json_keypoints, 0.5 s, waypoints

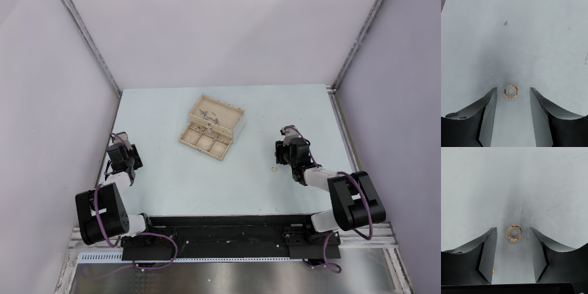R 341 -233 50, 82 17 -55, 21 -98 0, 40. L 313 411 52, 75 25 -61, 32 -95 1, 40. Camera -177 4 972, 51 2 -86, -1 -100 -3
{"right": {"points": [243.3, -253.6, 116.6, 334.9, -203.9, 50.0, 347.3, -262.2, 50.3]}, "left": {"points": [223.8, 380.4, 125.8, 323.1, 382.4, 52.2, 303.9, 438.8, 51.9]}}

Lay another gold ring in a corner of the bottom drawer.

{"right": {"points": [252.2, -253.1, 87.1, 335.6, -205.1, 9.4, 348.1, -263.6, 9.6]}, "left": {"points": [232.4, 388.0, 97.6, 322.0, 386.3, 12.3, 302.9, 443.4, 12.4]}}
